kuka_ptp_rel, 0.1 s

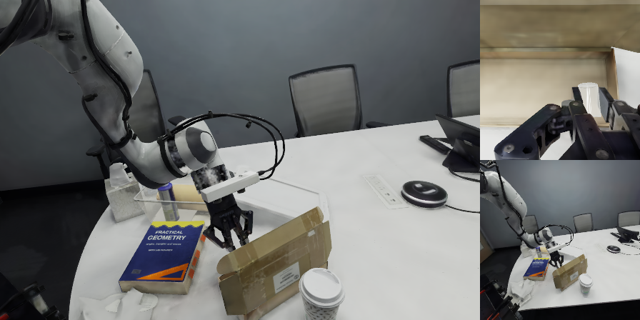R joints -8 45 -3 -107 -45 132 -40, 537 -206 118, -24 -51 -82, -91 42 0, 24. Camera 124 -535 637, 72 52 -45, 54 -83 -10

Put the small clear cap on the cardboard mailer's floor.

PTP_REL {A1 0.05, A2 -0.05, A3 0.01, A4 -0.06, A5 -0.04, A6 0.02, A7 -0.01}
GRIP(0.0)
